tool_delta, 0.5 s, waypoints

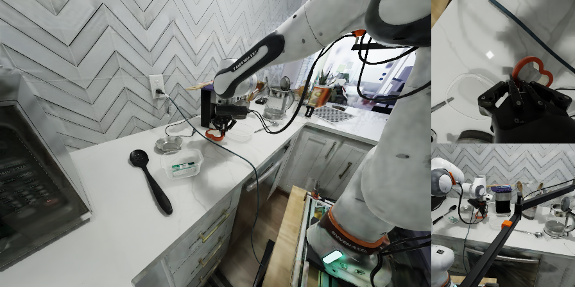R 60 354 662, 2 100 -1, -99 2 -12, 12. Camera 409, 3 53 85, 100 -6 0

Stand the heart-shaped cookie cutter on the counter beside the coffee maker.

R497500524498499501488
